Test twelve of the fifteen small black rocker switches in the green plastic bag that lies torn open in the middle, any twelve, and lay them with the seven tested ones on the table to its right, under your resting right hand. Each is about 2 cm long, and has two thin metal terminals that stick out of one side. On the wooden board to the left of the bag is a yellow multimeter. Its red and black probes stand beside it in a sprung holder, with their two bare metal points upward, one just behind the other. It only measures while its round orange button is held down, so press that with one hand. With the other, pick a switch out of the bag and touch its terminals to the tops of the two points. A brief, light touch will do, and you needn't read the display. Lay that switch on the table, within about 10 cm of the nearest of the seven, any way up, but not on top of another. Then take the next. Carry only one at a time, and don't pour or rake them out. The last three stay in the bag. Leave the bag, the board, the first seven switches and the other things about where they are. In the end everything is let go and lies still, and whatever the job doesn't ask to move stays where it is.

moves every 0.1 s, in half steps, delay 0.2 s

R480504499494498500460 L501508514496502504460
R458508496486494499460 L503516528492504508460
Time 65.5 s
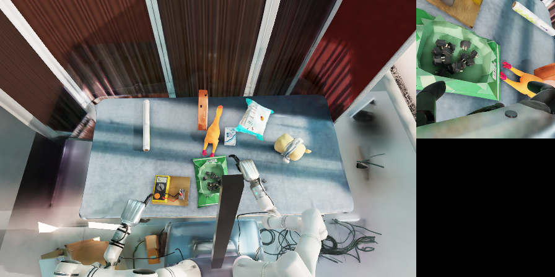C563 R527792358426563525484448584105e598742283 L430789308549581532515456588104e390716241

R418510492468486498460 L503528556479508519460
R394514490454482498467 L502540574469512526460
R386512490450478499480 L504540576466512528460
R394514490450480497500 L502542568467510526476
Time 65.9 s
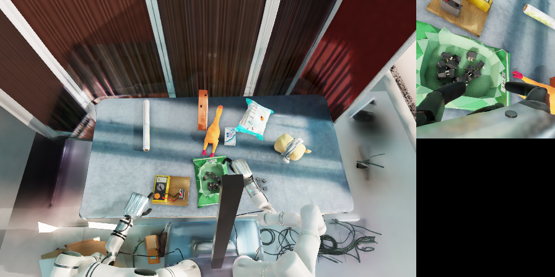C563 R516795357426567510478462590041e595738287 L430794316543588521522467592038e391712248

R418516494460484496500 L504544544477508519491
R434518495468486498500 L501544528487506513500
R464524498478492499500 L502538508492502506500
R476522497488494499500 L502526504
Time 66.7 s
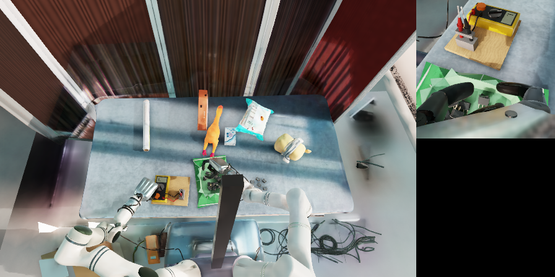C563 R493802355429564472463500593029e582728299 L431806328527596499533491594000e396707265

hold
R500520500 L498512496
R500538498 L500522496
R500558494 L502528494
R498564494 L502528496
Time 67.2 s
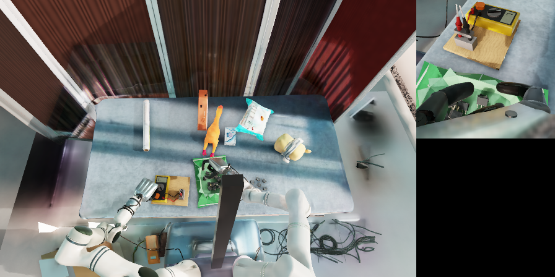C563 R493804355429565472463500593029e581731299 L431808328527596499532492594000e396708265

R500560494 L500526496
R498550496 L502522498
R500534498 L502516498
R500526498 L502510500
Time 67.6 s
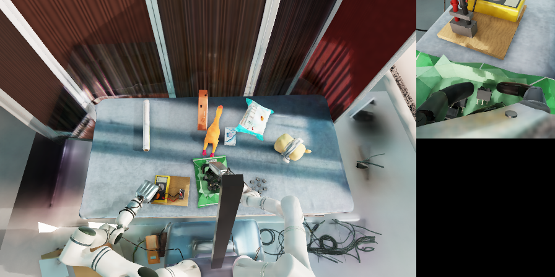C563 R493815354429564472463500593029e578741294 L431813327527596499532492594000e397713265

R500512500 L502504500
R500506498
hold
hold
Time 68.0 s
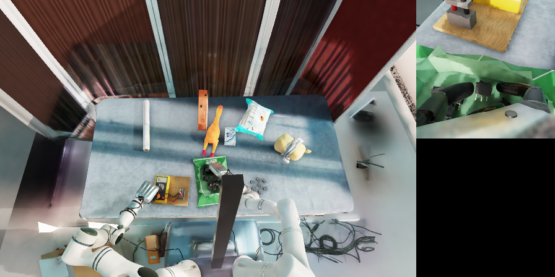C563 R493819355429564472463500593029e576744293 L431815327527596499532492594000e397715265

R498500498500500500472 L500504500
R498500498500500500472 L500506500
R500500500500500502485 L500504498
R502500500500500500485
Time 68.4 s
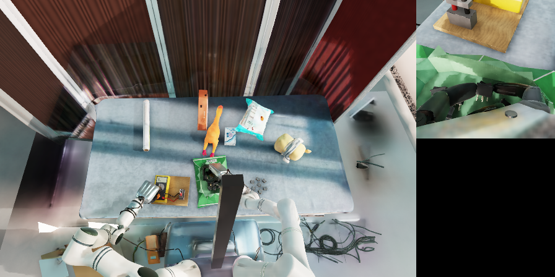C563 R493819354429565472463500593019e576744293 L431816327527596499532492594000e397716265

R502480500500498498485
R500454500
R477428489502504508490
R450416467501508516490
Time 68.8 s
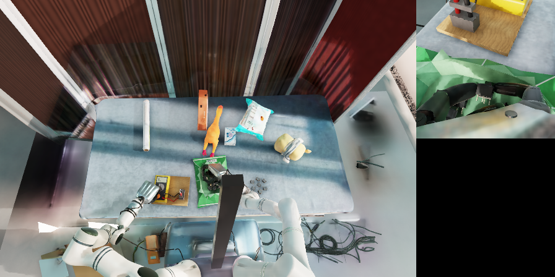C563 R492817353430565470461500592019e577742293 L431816327527596499532491594000e397716265

R419424442499508524490
R411436439503508524490
R409448435503504522490
R413450439501504520490e450518497
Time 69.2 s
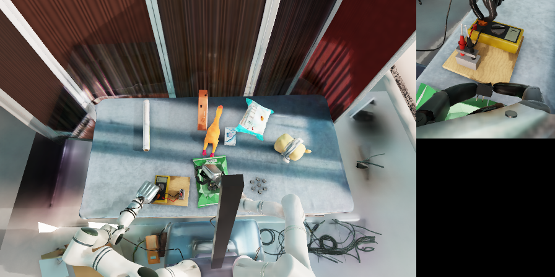C563 R481802346422557475466495594019e578739295 L431816327527596499532491594000e397716265

R432458456501504514490e452510501
R442470461503502510490
R461484474502502508490
R471490480502500506490
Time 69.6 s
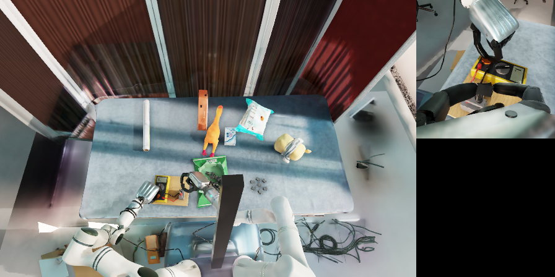C563 R465793334415548477469490595019e569742295 L431816327527596499532491594000e397716265

R488494495e482494505
R494496500e488490507
hold
R502498504
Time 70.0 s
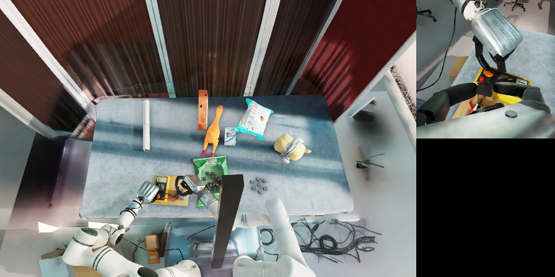C563 R460792331414545478470489595019e565744294 L431816327527596499532492594000e397716265

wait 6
L500502500
L500504500
L500504502
hold
hold
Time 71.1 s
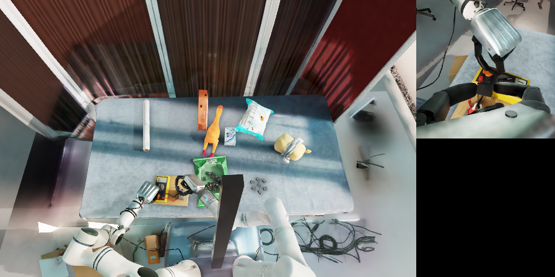C563 R460792331414545478470488595019e565743294 L431816327527596499533492594000e397716265

hold
R500510498498500500490
R502522498496498500490
R502526496
R500524496
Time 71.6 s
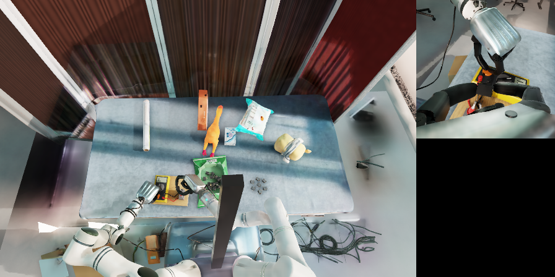C563 R460792331414545478470488595019e564743294 L431816327527596499533492594000e397716265

R498516496e486494505
R498512496e484488507
R500506498
R502504500
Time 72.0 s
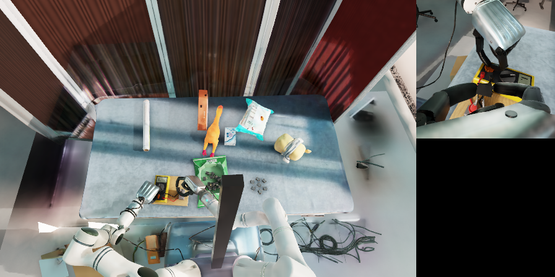C563 R460796331414545477469490594019e563744294 L431816327527596499533492594000e397716265

hold
hold
R502502502492500500490
R502502502486500501490
R500498502504502500490
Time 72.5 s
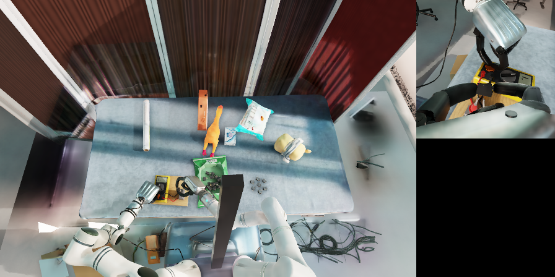C563 R460797331414545476469490594019e562743294 L431816327527596499533492594000e397716265

R498498498526500499490
R506484494520498497490e494494504
R518470499506498496490e513466523
R561484513503494490490
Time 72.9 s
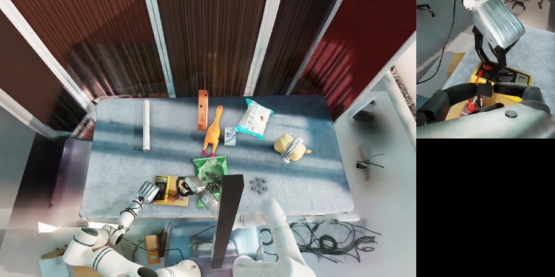C563 R461796331414547479469485594019e563743295 L431816327527596499533492594000e397716265

R601514517503490484490
R627534521503490480490
R627536517505486478490
R627538517505484474490
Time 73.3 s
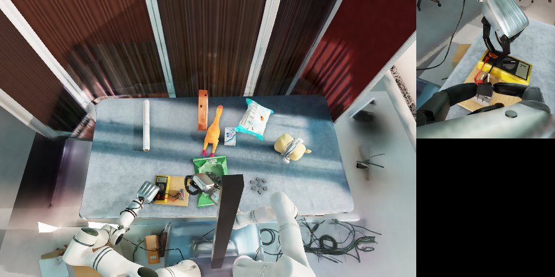C563 R475795333419553476463485591019e572735299 L431816327527596499533492594000e397716265

R627536517505484474490
R627536515505482474490
R629538517507482472490
R629538517507482472490
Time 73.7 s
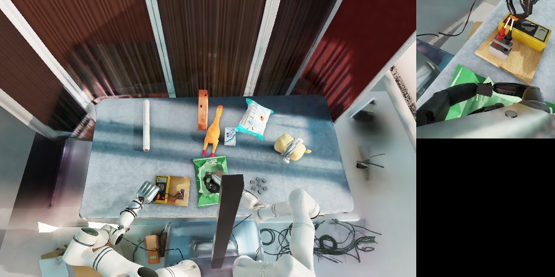C563 R500801336431566469451489586019e587725299 L431816327527596499533492594000e397716265

R627538515507484474490
R620538512507486476490
R612534510505486480490
R590536509503488484490
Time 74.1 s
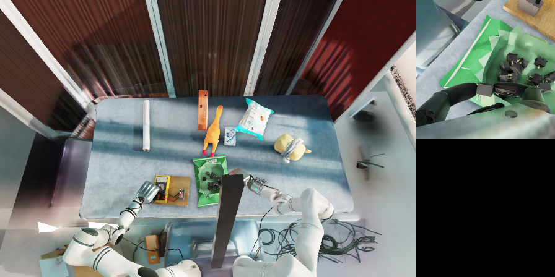C563 R525808340447578465440495580019e595718297 L431816327527596499533492594000e397716265

R574542508505490484490
R536548500502494492490
R514552495
R500542492
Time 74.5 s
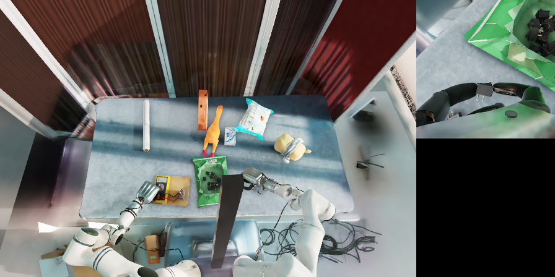C563 R542816343458584464434499575019e595720296 L431816327527596499533492594000e397716265

R498530494
R498514498
R498508496
R500504496
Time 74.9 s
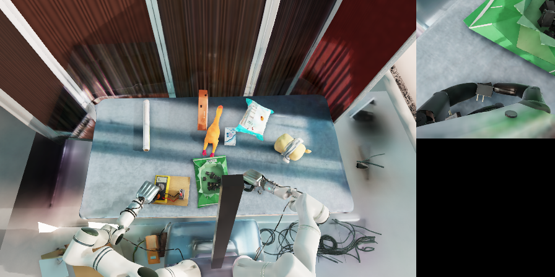C563 R543822342459584464434500575019e594727295 L431816327527596499533492594000e397716265

R500502496
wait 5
R498500500500498498518
R498500500500498498518
R500476502500500500515
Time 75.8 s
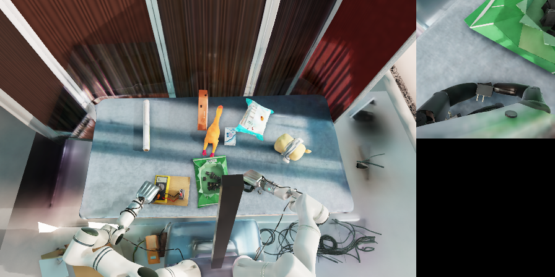C563 R543823342459584464434500575019e594727295 L431816327527596499533492594000e397716265

R502454502
R463434516502510498500
R427430524502520498500
R384446526500528502500
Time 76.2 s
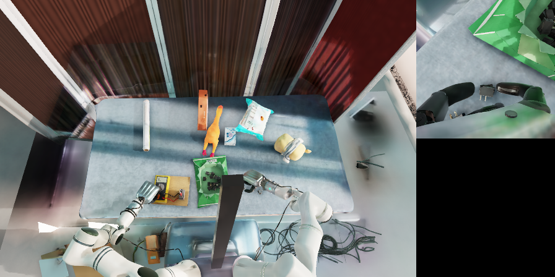C563 R542818341460584464434501575027e595722296 L431816327527596499533492594000e397716265

R372474531498532500500
R357484524494536504500
R353486524496538502500
R359490525498534500500
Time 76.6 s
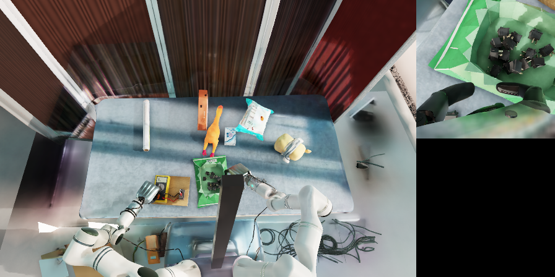C563 R522809348457587475448499585027e589715300 L431816327527596499533492594000e397716265

R365494519498530500500
R407516511498522500500
R444538505498516500500
R474542499498508500500
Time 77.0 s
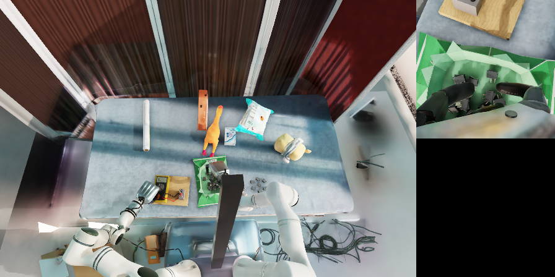C563 R497808353453587484468500595028e564717305 L431816327527596499533492594000e397716265

R484532495
R496516500
R500508498
hold
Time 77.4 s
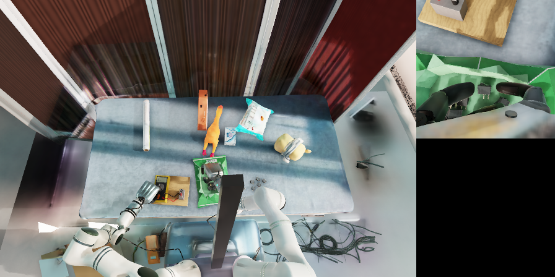C563 R491815354452587486473500596028e556723303 L431816327527596499533492594000e397716265

hold
R498502496
R498502496
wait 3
R498518498500500500495
R500536500500500500495
R502538498
R502528500
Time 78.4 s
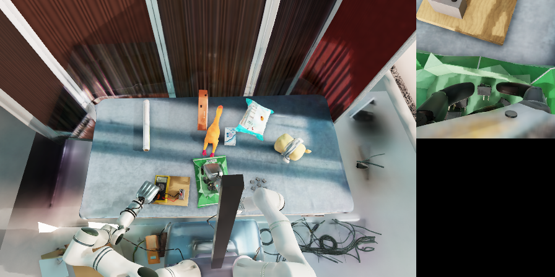C563 R491818353452587486473500596028e555725303 L431816327527596499533492594000e397716265

R500512500
R500504500
hold
hold
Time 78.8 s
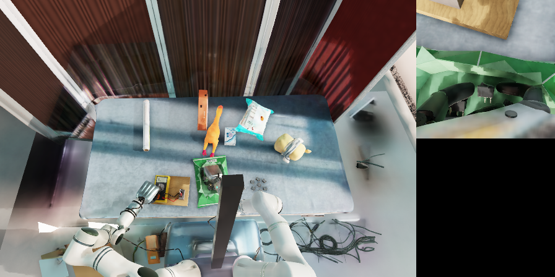C563 R491822353452587486473501596028e554730301 L431816327527596499533492594000e397716265

R500500502500500500474
R500500502500500500474
R500498500500500500486
R500498500500500500485
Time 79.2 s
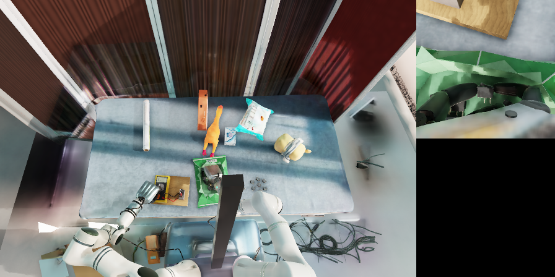C563 R491822353452587486473501596018e554730301 L431816327527596499533492594000e397716265

R500474502502500500485
R502450504
R480416491503496514490
R463396474505492524490
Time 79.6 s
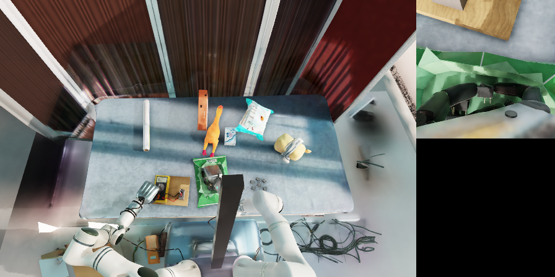C563 R491820352453587486472501596018e555728302 L431816327527596499533492594000e397716265

R435408448508488532490
R413428435510488537490
R408448423506488534490
R416450427504488530490
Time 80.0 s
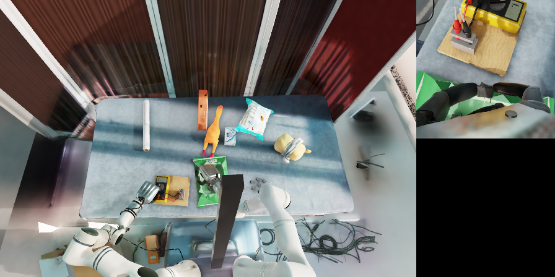C563 R482802345438578486467491594018e559722304 L431816327527596499533492594000e397716265

R433460444505492524490
R444468453505494518490
R460482466503496512490
R469490476502496508490
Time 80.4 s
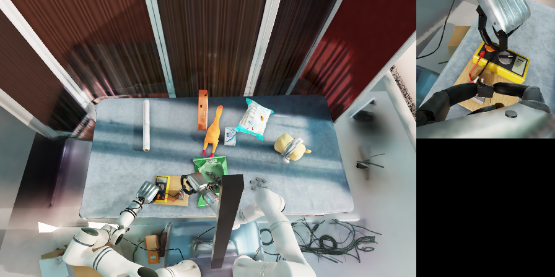C563 R466793332426565484463481591018e556728302 L431816327527596499533492594000e397716265

R486498491
R494498498
hold
hold
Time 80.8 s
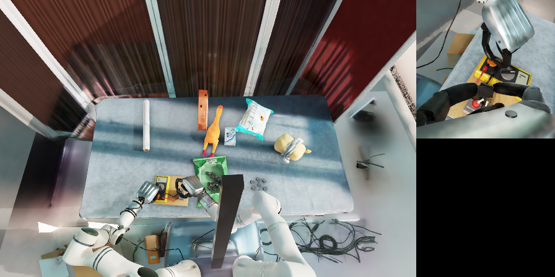C563 R461792328423562483463478590018e554731300 L431816327527596499533492594000e397716265

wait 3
R498506498496500504490
R498512496490500507490
R500518498494500504490
R502518500
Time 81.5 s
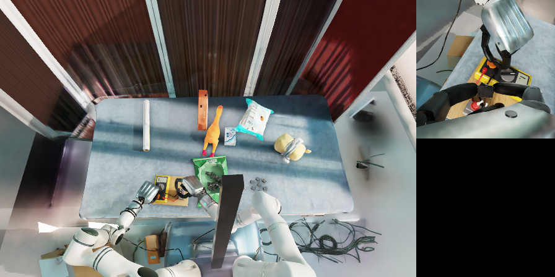C563 R461792328422559481463479591018e554732300 L431816327527596499533492594000e397716265

R502516498
R504516500
R504512500
R502510500
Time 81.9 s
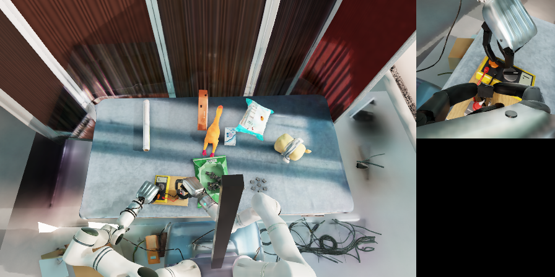C563 R461795328421558480463480591018e554734299 L431816327527596499533492594000e397716265

R502506500
R502504500e492494502
R502502500e494494502
hold
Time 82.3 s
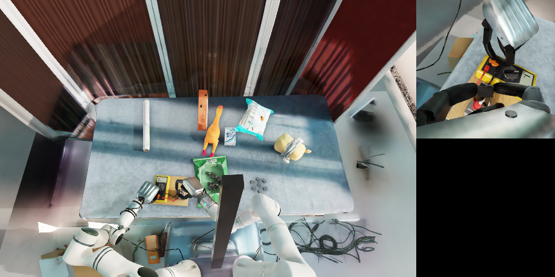C563 R461796328421558480463480591018e554734299 L431816327527596499533492594000e397716265

R504500504
R502500502
hold
hold
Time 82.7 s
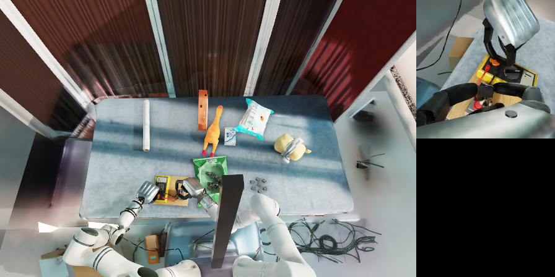C563 R461796328421558480463480591018e553734299 L431816327527596499533492594000e397716265

R502500502492500502490
R502500504486500501490
R500500504504500500490
R500502498526500499490
R512488493520500497490
R524470493504500494490
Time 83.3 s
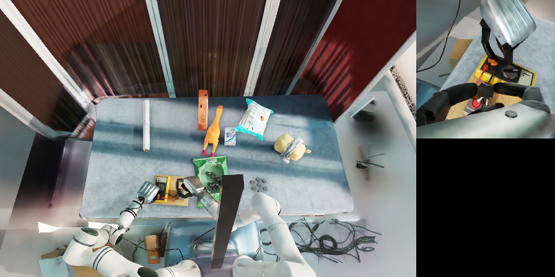C563 R461796329421558481463479591018e554733300 L431816327527596499533492594000e397716265

R572484508501498490490
R612510510501496486490
R640532509501498480490
R638532507501496480490
